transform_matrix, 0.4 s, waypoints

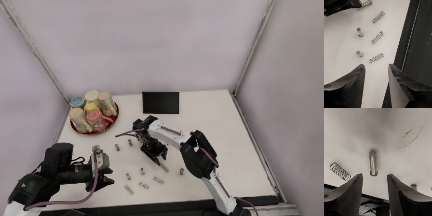R 263 -33 49, -7 -6 -100, 67 -74 0, 38. L 134 150 222, 23 -80 -55, -96 -28 1, 36. Camera -105 -46 859, 66 -1 -75, -5 -100 -3
right matrix: 0.738 0.672 -0.068 0.263 0.669 -0.741 -0.061 -0.033 -0.091 0.000 -0.996 0.049; gripper: 0.038
left matrix: 0.161 -0.961 0.226 0.134 -0.529 -0.277 -0.802 0.150 0.833 0.010 -0.553 0.222; gripper: 0.036

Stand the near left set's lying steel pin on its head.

right matrix: 0.737 0.674 -0.057 0.264 0.671 -0.739 -0.056 -0.029 -0.080 0.003 -0.997 0.012
left matrix: 0.154 -0.963 0.222 0.134 -0.530 -0.270 -0.804 0.150 0.834 0.007 -0.552 0.222
